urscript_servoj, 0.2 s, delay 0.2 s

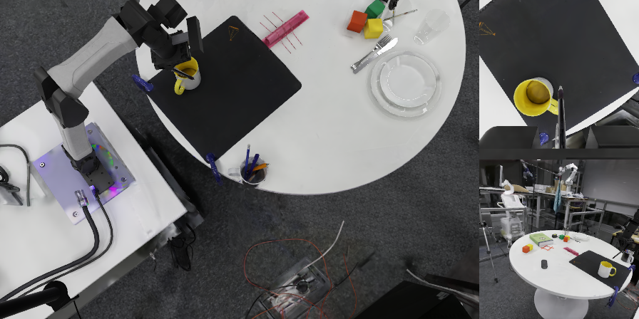R joints 6 109 113 -80 9 33, 370 34 236, 25 -13 -96, -48 -88 -1, 11. Camera 249 -458 1208, 12 16 -98, 80 -60 1
servoj([0.0994, 1.9108, 1.9778, -1.3967, 0.1565, 0.5804])
rq_move(217)

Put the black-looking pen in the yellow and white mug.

servoj([0.1730, 1.9317, 2.0387, -1.4285, 0.1168, 0.5104])
rq_move(255)
